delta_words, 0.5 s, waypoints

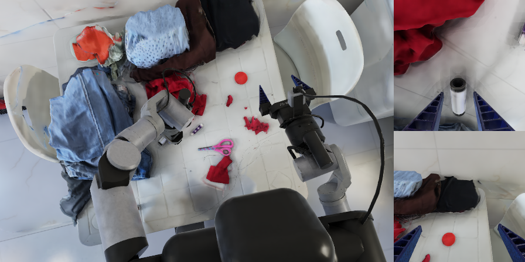R 243 996 300, -30 31 90, 95 1 31, 103. L -118 1232 163, -12 98 -13, 74 0 -67, 43. Camera 1248, 0 99 15, 100 0 0

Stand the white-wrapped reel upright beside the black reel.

L right 1 down 1 tipaway 0 close 38
